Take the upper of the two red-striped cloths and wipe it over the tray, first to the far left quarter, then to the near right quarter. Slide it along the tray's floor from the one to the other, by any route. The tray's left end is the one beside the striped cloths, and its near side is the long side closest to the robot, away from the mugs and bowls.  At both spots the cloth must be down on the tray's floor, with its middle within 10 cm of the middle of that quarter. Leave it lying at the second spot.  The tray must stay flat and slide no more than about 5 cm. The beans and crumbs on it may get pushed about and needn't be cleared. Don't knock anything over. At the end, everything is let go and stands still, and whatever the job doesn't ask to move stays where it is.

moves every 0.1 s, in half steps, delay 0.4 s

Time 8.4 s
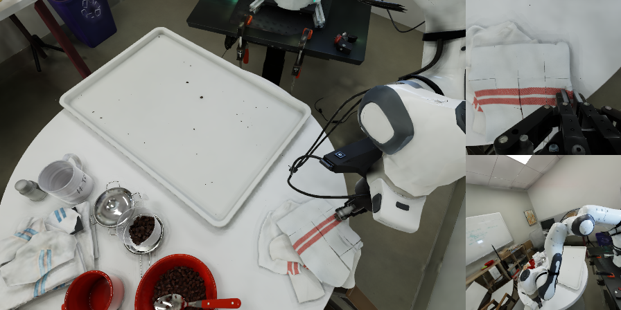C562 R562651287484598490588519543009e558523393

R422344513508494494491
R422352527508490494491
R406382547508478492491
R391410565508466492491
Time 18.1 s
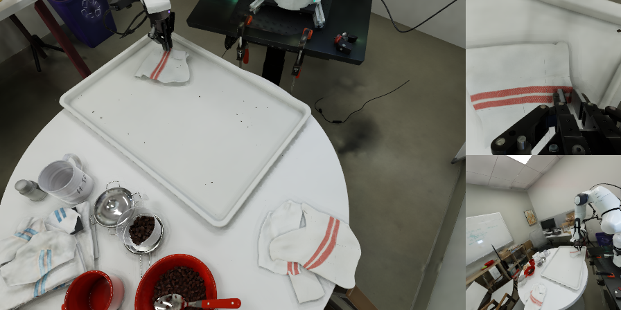C562 R445651433500600500538500592027e494489460

R484390480502502500531
R484390474502502500523
R486400472502502500526
R486410474500502500516
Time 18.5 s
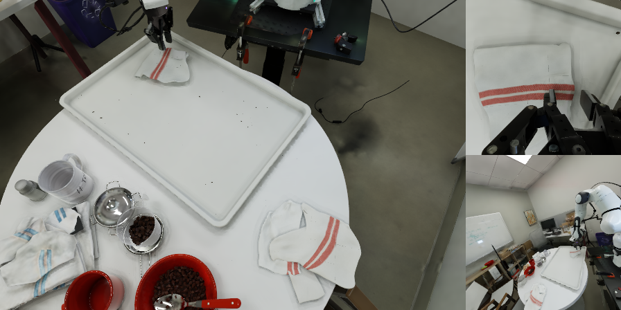C562 R443645432501600499538500593047e498486462

R492428478500502498518
R494444484500502498512
R500464492500502498505
R504478496
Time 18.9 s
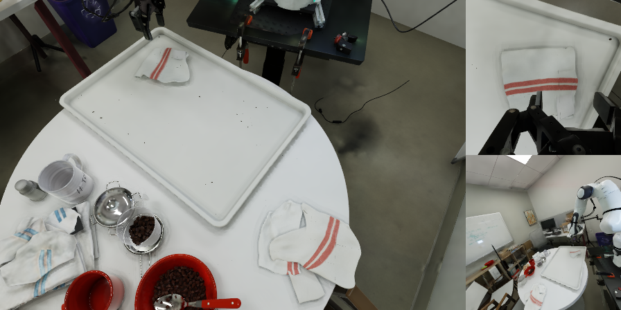C562 R439631427500600500538500592076e506480463

R506486498
R508490498
R508490498
R506490498
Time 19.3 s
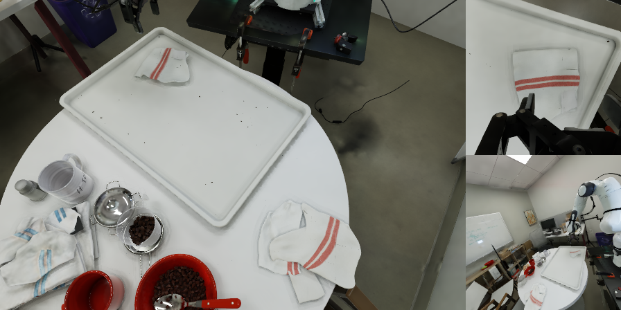C562 R437625426500600501538499593088e509478462

R504490498
R504494500
R504496500
R504500500
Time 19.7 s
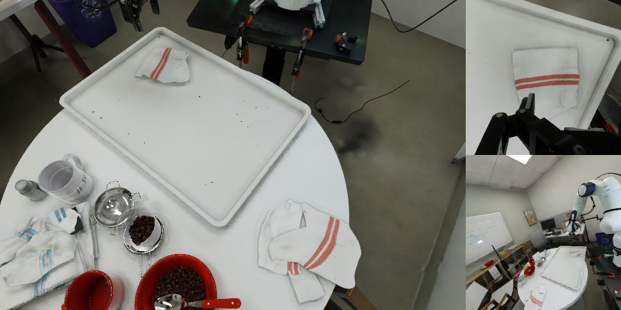C562 R438625425501600500539500592088e510477462

R504502500
R504502500
R504502500
hold
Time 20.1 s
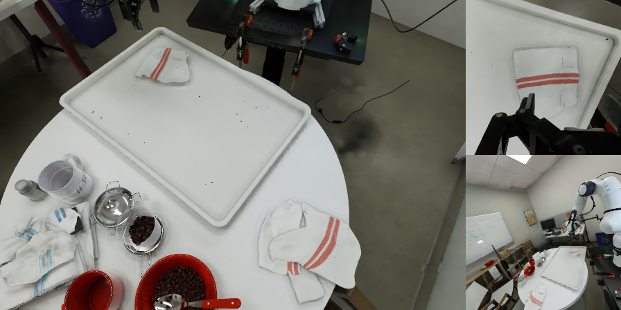C562 R438623425500600500539500592088e511477462

hold
hold
hold
hold
hold
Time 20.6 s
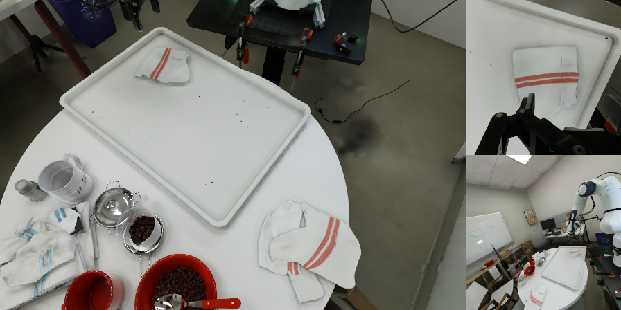C562 R438624425501600500539499592088e511477462

hold
hold
hold
hold
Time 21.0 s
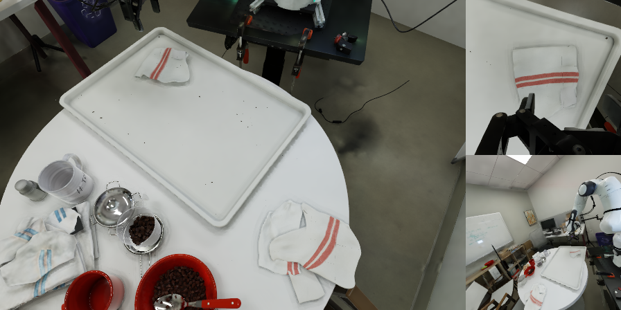C562 R438624425501600500539499592088e511477462

hold
hold
hold
hold
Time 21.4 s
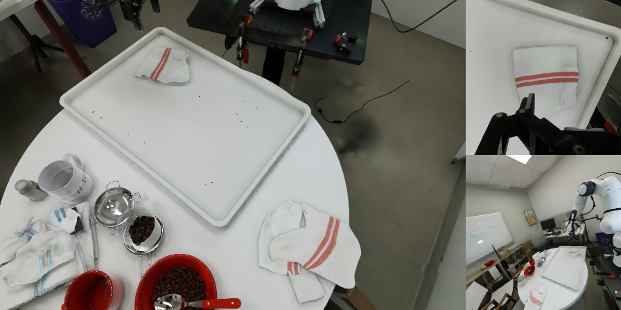C562 R438624425501600500539499592088e511477462

hold
hold
hold
hold
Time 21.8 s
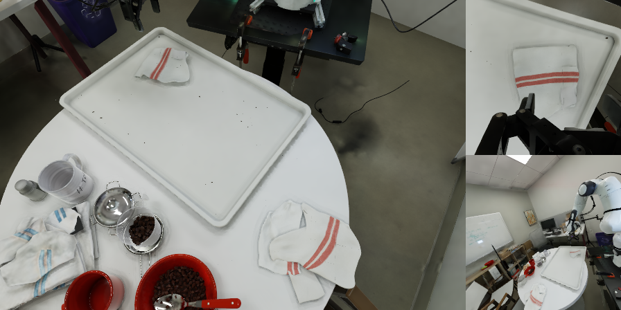C562 R438624425501600500539499592088e511477462

done
